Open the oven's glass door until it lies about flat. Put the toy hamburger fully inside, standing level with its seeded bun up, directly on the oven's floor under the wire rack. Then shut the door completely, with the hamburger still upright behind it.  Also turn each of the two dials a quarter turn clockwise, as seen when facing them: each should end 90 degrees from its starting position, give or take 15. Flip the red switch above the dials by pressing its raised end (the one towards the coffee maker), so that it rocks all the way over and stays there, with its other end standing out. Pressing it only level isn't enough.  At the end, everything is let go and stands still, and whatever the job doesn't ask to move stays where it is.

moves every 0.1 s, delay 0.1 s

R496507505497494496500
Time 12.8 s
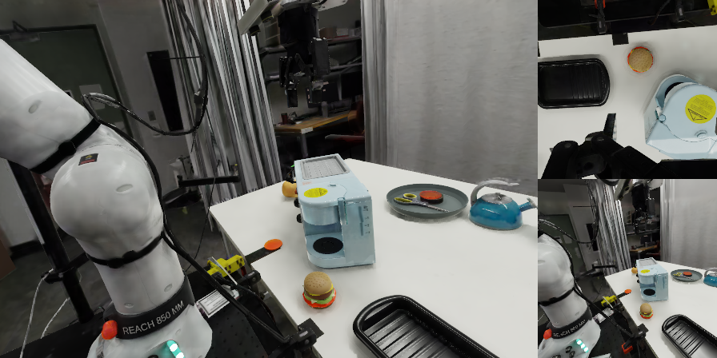C519 R516517383492599489460507592088e418445330

R492514509494487492500
R489520513491482489500
R486523513489478486500
R485522512489477485500
R485521510489477484500
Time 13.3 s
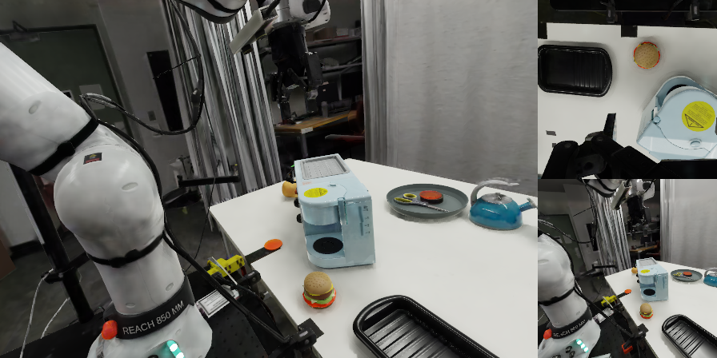C519 R513523388502598481447517583088e416446329

R486520509489477484500
R487520508489477485500
R489520508489477485500
R490519508489477485500
R491518508488477486500
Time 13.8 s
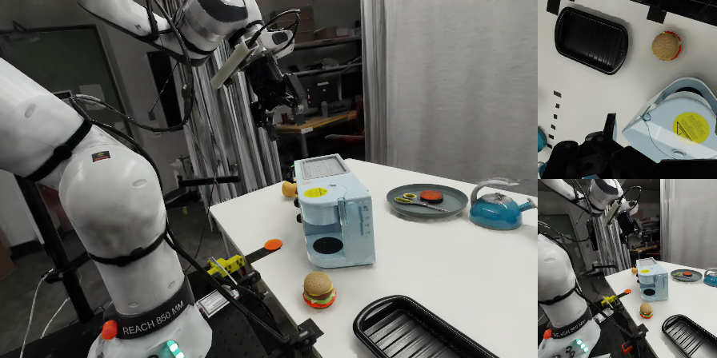C519 R507532394524593471432537563088e411448327

R492517509487478486500
R493516509486478486500
R494515510486479487500
R495514511485479487500
R495514511485480487500
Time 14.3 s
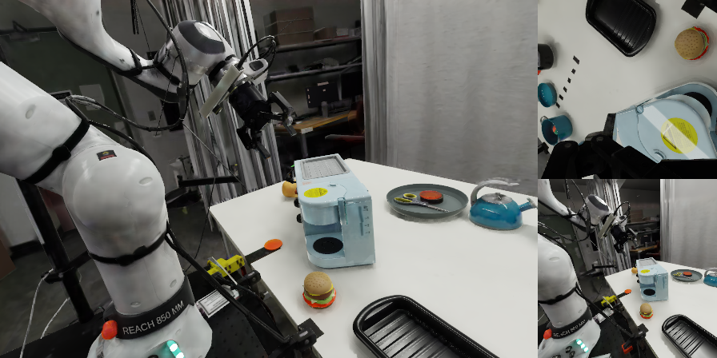C519 R503539398546582466425557535088e408449326

R496514513484481488500
R497515514484482488500
R498515515483482489500
R498516515483483489500
R498516515482483489500
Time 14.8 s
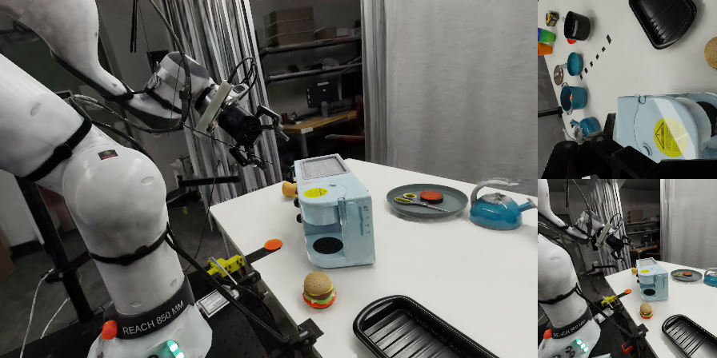C519 R500544402566566464430571503088e408449330

R499516515482483489500
R500515514482484489500
R500513513481485489500
R500512513481485489500
R499512513481485489500
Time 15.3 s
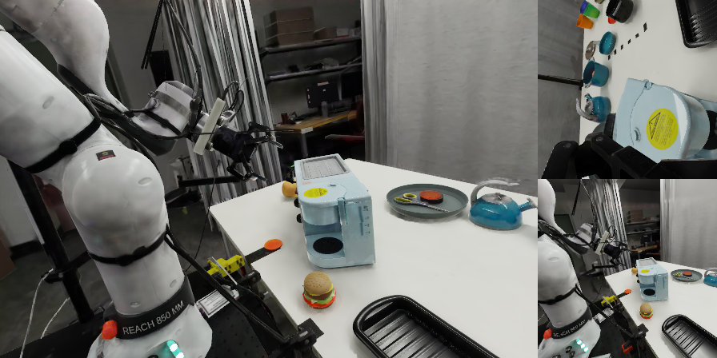C519 R499550407581549468443577471088e412447338

R499513514481485490500
R499514515481485490500
R499515516481485491500
R498516517481485492500
R497517519481485494500
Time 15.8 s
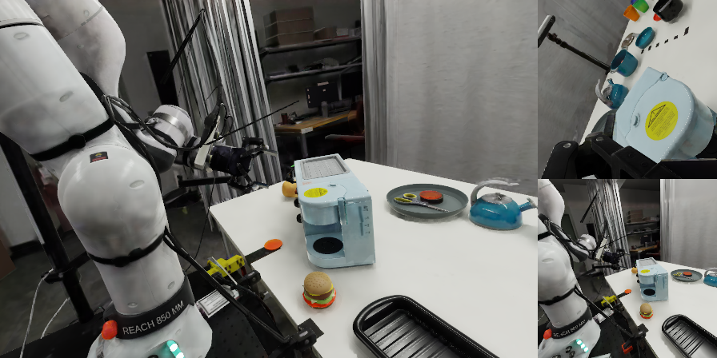C519 R497554412593530477462572442088e420445348

R497518521481485495500
R496519522481486496500
R496521523481486497500
R495523523480486498500
R495524524479486499500
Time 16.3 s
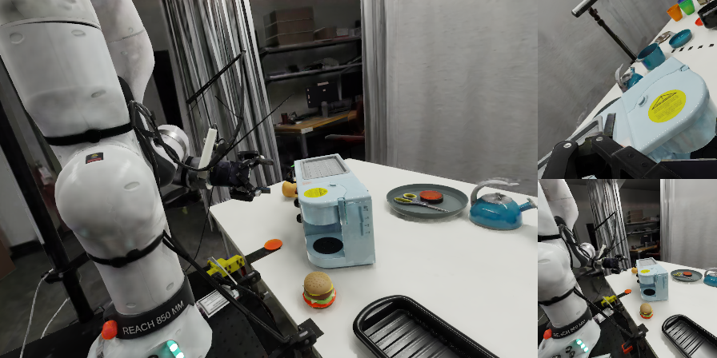C519 R496559417598519490480559421088e436445360

R494524524478485500500
R494523524477485500500
R495522524477485499500
R495520524477485499500
R497514517484490499500
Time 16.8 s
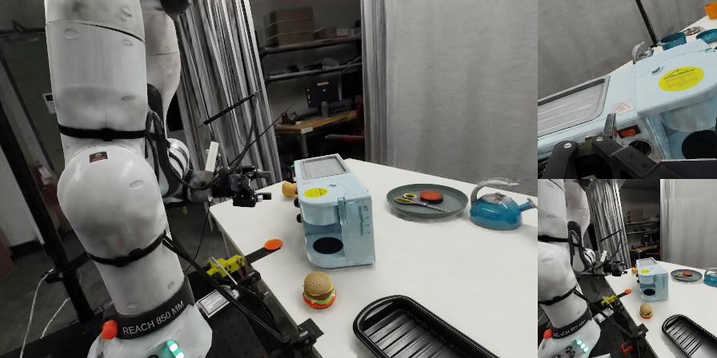C519 R494567424598518505498536407088e452450370

R498513516485491499500
R499510516486491498500
R499510516486491498500
R500507513490493498500
R500506511491494498500
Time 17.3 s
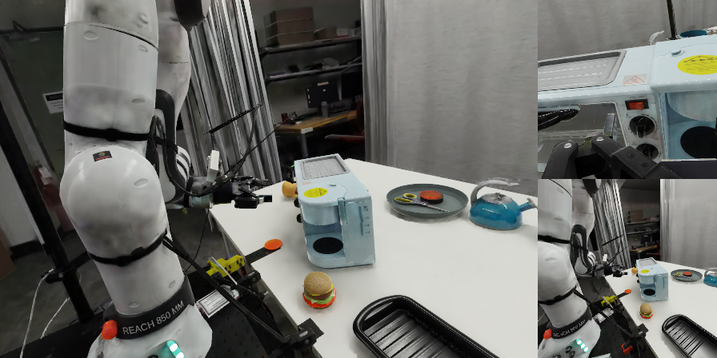C519 R492573429597520515512515402088e458453375

R500505511491494498500
R500505511491494498500
R500505511491494498500
R500506511492494499500
R500506510493495499500
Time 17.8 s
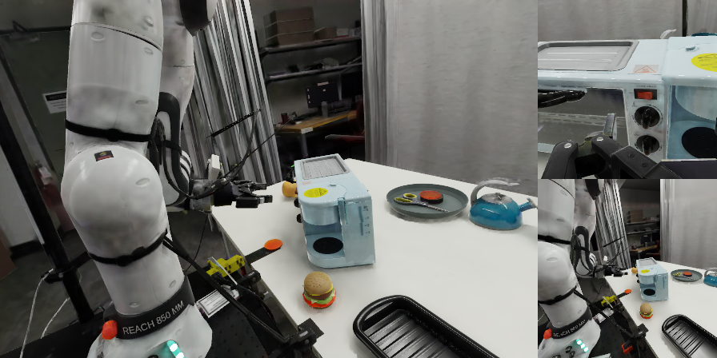C519 R491576431596521519518506402088e459455377

R501504508495496499500
R501503506497498499500
R502502506
R502501505
R502500506e498500501
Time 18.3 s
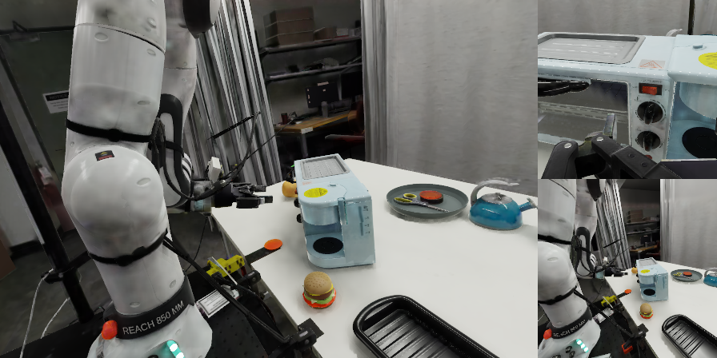C519 R490577433595522521521501402088e460455378

R502499505e498499500
R501499504
R500499502
hold
hold
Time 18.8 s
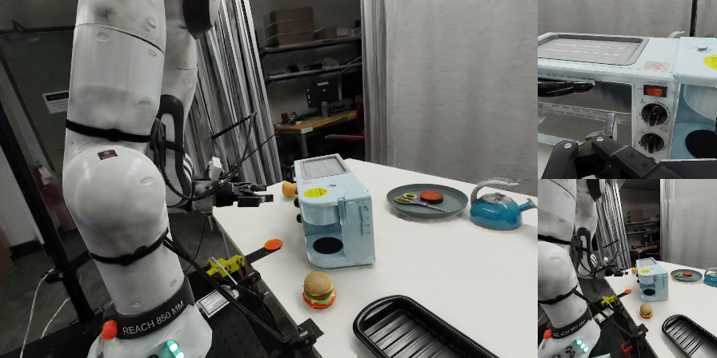C519 R491577434595521522522500402088e460456378

hold
R506502501500501497473
R511505503501502494473
R516507504502504491460
R517510505503505490460
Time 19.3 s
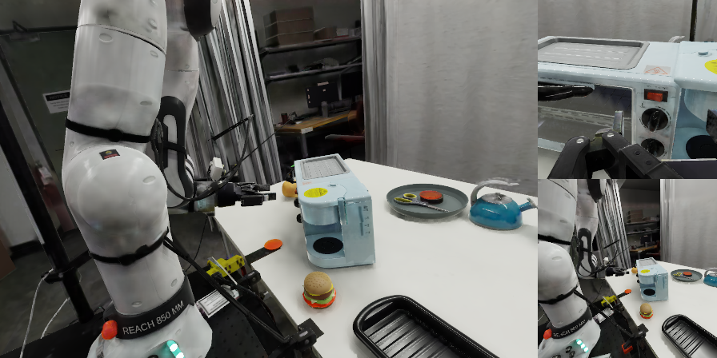C519 R493576435596518521522499402071e461457380

R517513505503506489460
R517514505504506489460
R516512503504505492460
R514509502503504494460
R514505501503502497469
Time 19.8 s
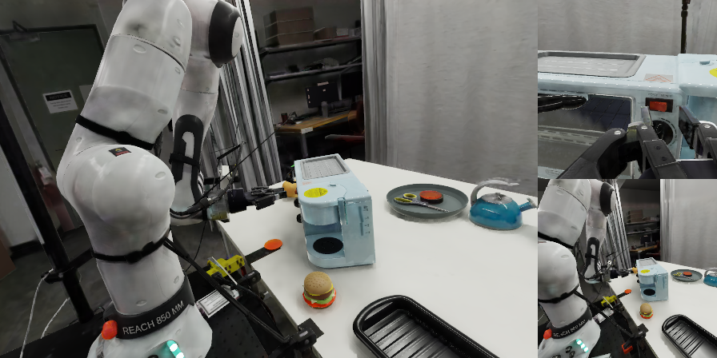C519 R500580436599505516516498401027e467468391

R514500500503501498478
R509498500503501499488
R509497498503501499500
R508497497
R508497497
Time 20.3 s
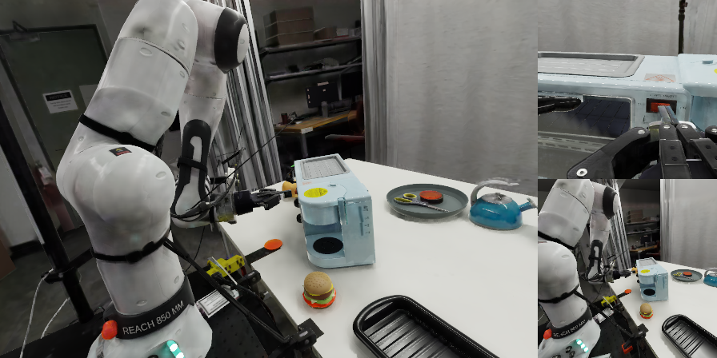C519 R504581437599503515515498401000e469470392

R508497495
R509498495
R509498494
R510498493
R508498494
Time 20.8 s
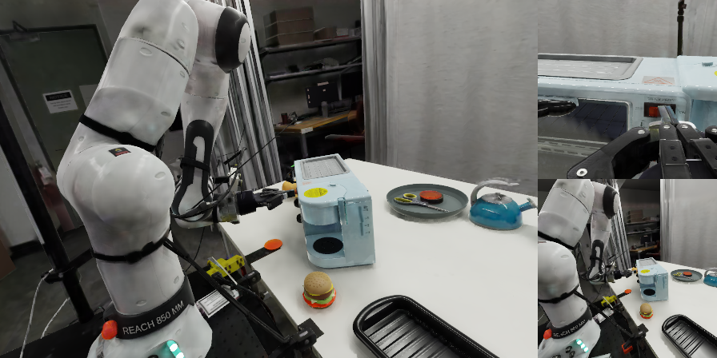C519 R506581436599502515515497401000e470470392

R508498494
R508497494
R507497494
R507497495
R505497496
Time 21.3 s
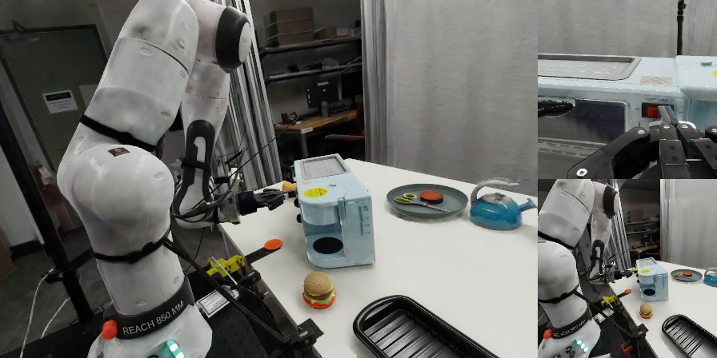C519 R507581436599502515515498401000e470470392

R505497496
R505497496
R505497496
R494496494
R482496493
R479504495504504502514
R477511497508508504514
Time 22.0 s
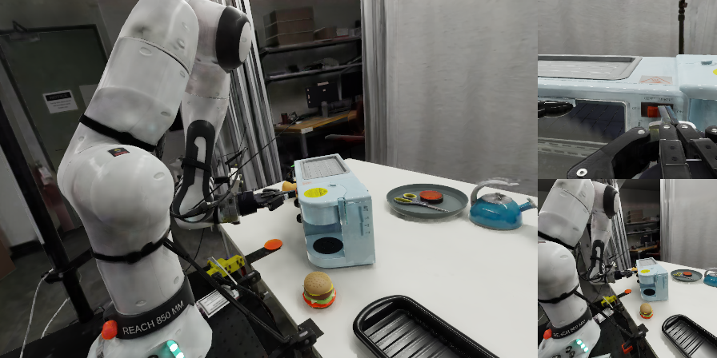C519 R506581436599503516516500401002e471471392

R481519501510512505530
R485524504511514506522
R489526505510515505520
R490521502507512504513
R495515500505510502507
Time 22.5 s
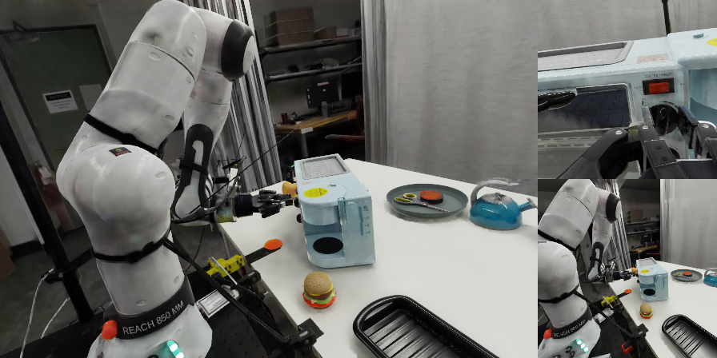C519 R503587437599508507506512401032e472475395

R498510497503507501500
R501506496502506500500
R503504494501505500500
R504503495500505500500
R504503496500504500500
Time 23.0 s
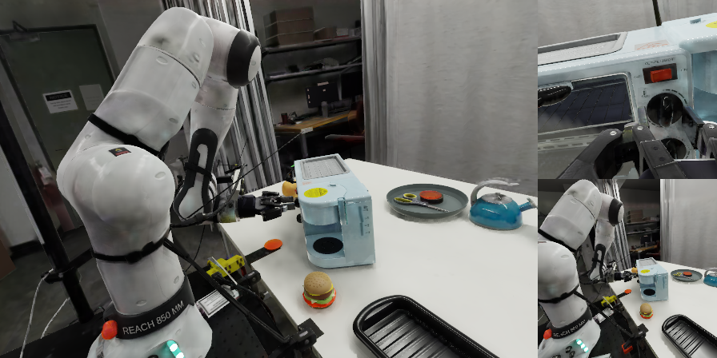C519 R505590438600509502501516401037e474478397

R503504497500503500500
R500504498
R498504499
R496504500
R495504500
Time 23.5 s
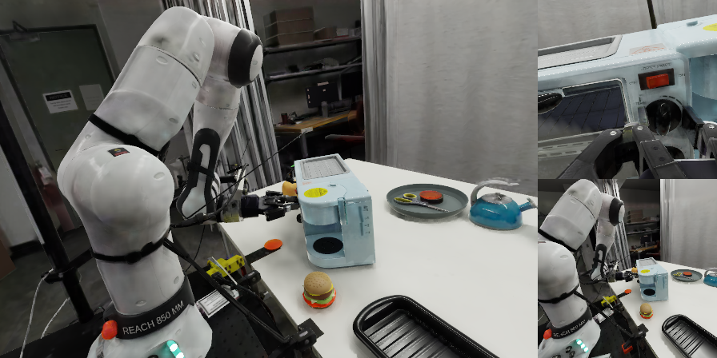C519 R508590437600509500499516401037e475478396

R495504500
R495504500
R495504500
R495503501
R496501501
R496499500
R497497500
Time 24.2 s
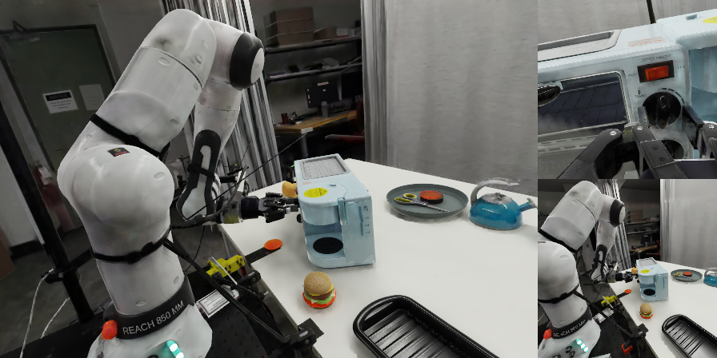C519 R507591437600510500498516401037e475479397

R498497499
R499497498
R499497498
R500498498
R500499498
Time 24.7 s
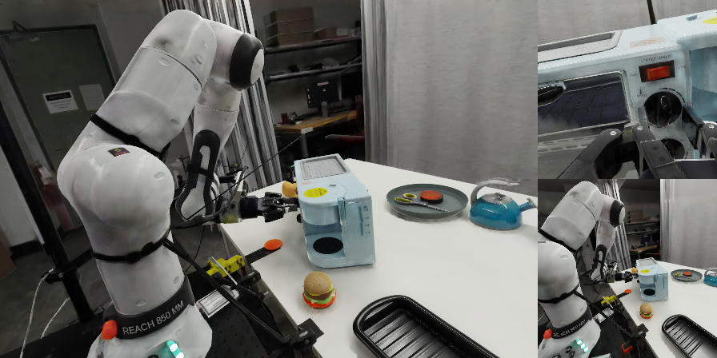C519 R506591437600509500498516401037e475480397

hold
hold
hold
hold
R500499500500500500464
R500499500500500500464
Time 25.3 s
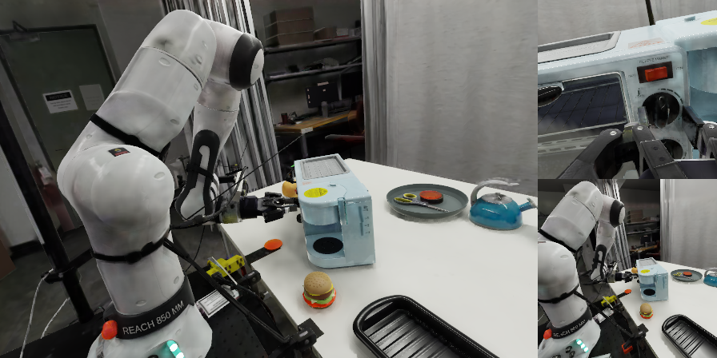C519 R506591437600509499498516401035e475480397

R500499500500500500467
R500499500500500500476
R500499499500500500485
R500500499500500500486
R500500499500500500486
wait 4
R500500499509501500490
R500500499518501500490
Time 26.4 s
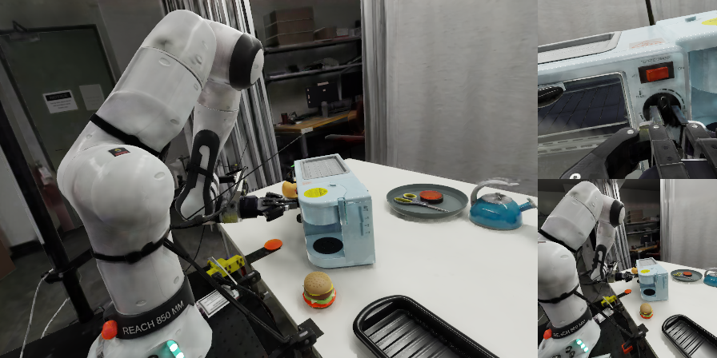C519 R506591437600509499498517401014e475480397

R500500499532503500490
R500500499543504500490
R500500499554505500490
R500500499560505499490
R501500499564506499490e506502497
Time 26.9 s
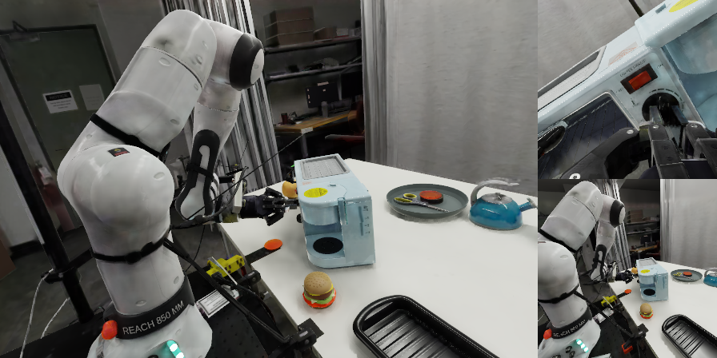C519 R506591437600510499494553415014e475480397

R501499499566506499490e506503498
R501500499564505499490
R501500499561505499490
R501500499551504499490
R501500499542503499490
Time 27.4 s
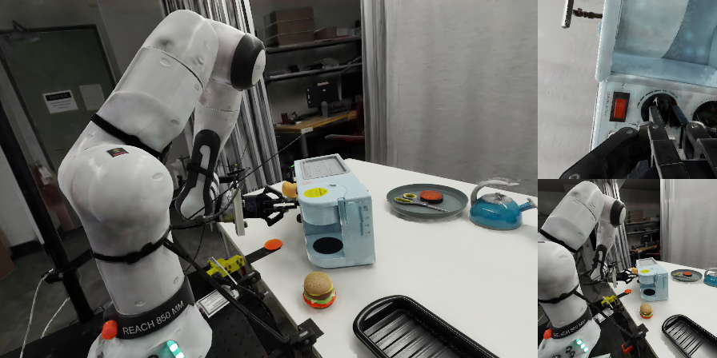C519 R506591437599510499490599488015e476480396

R501500499526502499490
R501500499515500499490
R501500499507500500490
hold
hold
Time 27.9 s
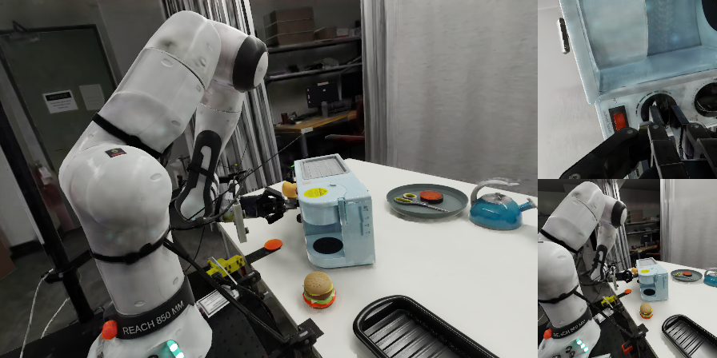C519 R506591437600510499491598517015e477481396

hold
hold
hold
hold
hold
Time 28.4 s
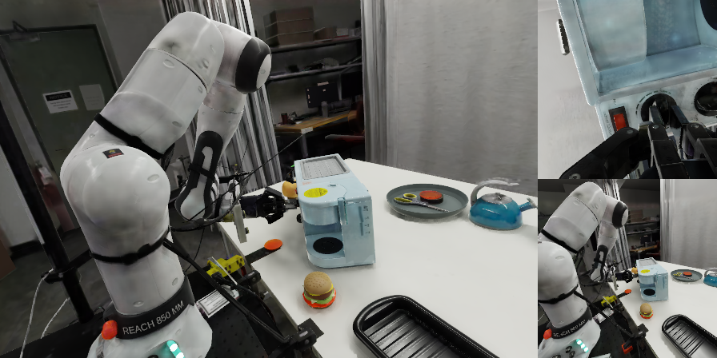C519 R506591437599510499490598518015e479481396

R501500499499499499516
R501500499499499499516
R501500499499499499515
R500501502500499500507
R500501505
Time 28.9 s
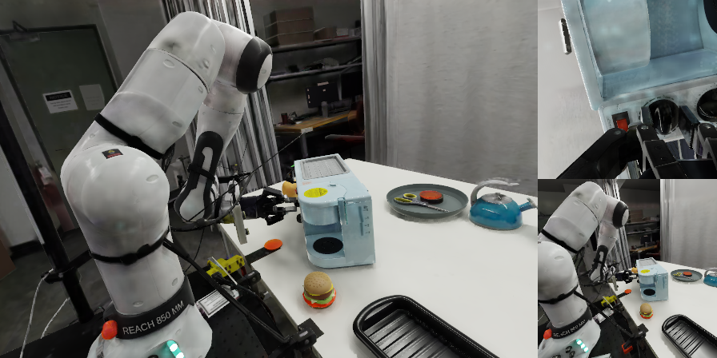C519 R506590436600509499491598517030e479481395

R500501506
R500501506
R500501505
R500501504
R500502503
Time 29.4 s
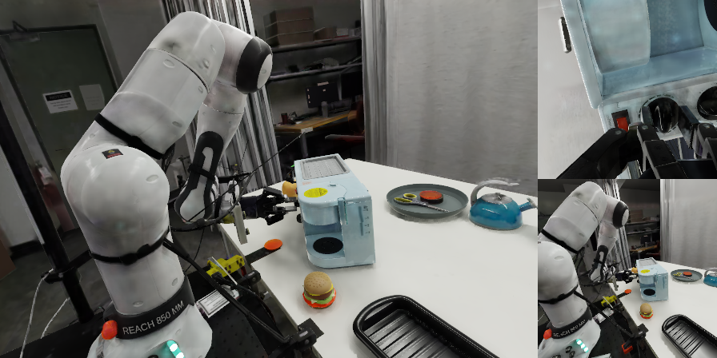C519 R506590436600509500491598518030e479481395

R500502503
R494502502
R489501501
R484501500
R481501498
